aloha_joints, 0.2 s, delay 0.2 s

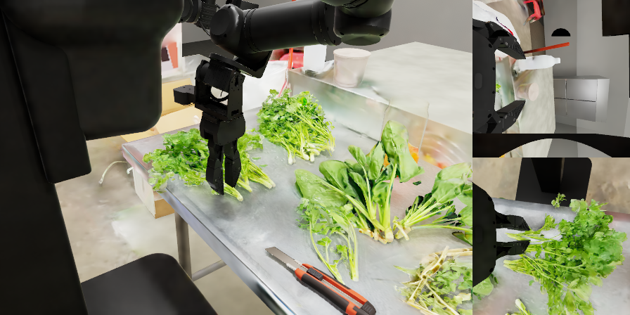R joints -73 -7 111 -109 -93 71 -28, 192 21 14, 0 -1 -100, 98 21 0, 27. L joints 1 23 11 -129 27 48 -2, 569 283 291, 96 -13 -27, -14 -99 0, 108. Camera -194 -614 496, 48 73 -48, 84 -55 0
[0.018, 0.402, 0.198, -2.245, 0.474, 0.832, -0.029, 1.00, -1.277, -0.124, 1.930, -1.900, -1.628, 1.247, -0.481, 0.25]

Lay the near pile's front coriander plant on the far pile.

[0.018, 0.402, 0.198, -2.245, 0.474, 0.832, -0.029, 1.00, -1.285, -0.127, 1.919, -1.909, -1.653, 1.257, -0.494, 0.20]
